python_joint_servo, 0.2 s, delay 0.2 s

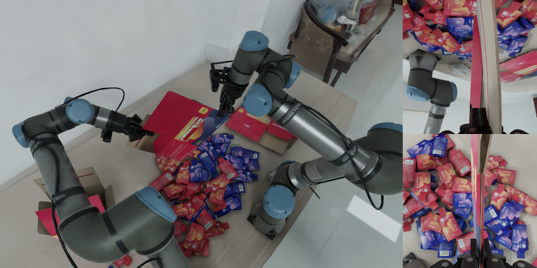R joints -79 -63 -97 -98 99 -36, 343 -332 444, 20 20 -96, 74 -67 1, 7. L joints -101 -127 -44 -138 45 -42, 533 -124 352, -55 -61 -56, 75 -66 -2, 3. Camera -26 174 1097, 42 -46 -78, -73 -68 0
right.servo_j([-1.373, -1.102, -1.685, -1.716, 1.724, -0.626])
right.gripper.move(0.007)
left.servo_j([-1.755, -2.221, -0.768, -2.412, 0.781, -0.741])
left.gripper.move(0.003)

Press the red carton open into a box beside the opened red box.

right.servo_j([-1.386, -1.069, -1.798, -1.556, 1.783, -0.624])
right.gripper.move(0.000)
left.servo_j([-1.747, -2.226, -0.711, -2.373, 0.855, -0.800])
left.gripper.move(0.000)
